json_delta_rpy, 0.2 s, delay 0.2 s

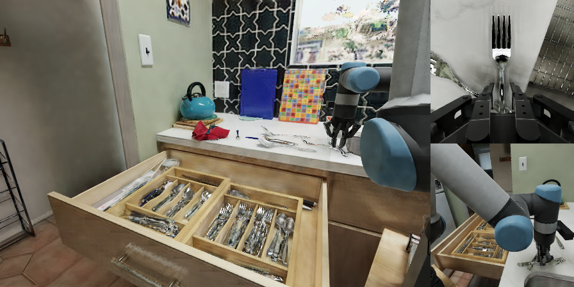R 345 -386 26, 0 0 -100, -82 -58 0, 21. Camera 131 525 301, 67 -67 -33, -71 -71 -1

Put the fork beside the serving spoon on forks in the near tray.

{"arm": {"position": {"x": -0.5, "y": 0.2, "z": -1.2}, "grip": 0.22}}
